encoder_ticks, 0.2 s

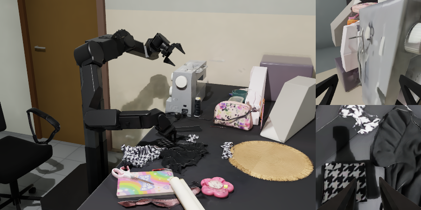R joints -26 31 16 -77 -41 44 69, 481 -243 40, 32 39 -87, 78 -63 0, 36. L joints 29 -67 -7 135 47 -45 -82, 346 300 333, 79 0 -61, -61 -3 -79, 99. Camera 948 -1725 793, -32 88 -34, 94 34 0
1754,2400,2231,1167,1582,2544,2834,36,2382,1283,1968,3581,2587,1537,1117,99

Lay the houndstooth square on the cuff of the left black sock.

1778,2400,2229,1145,1587,2528,2832,36,2382,1283,1968,3581,2587,1537,1117,99
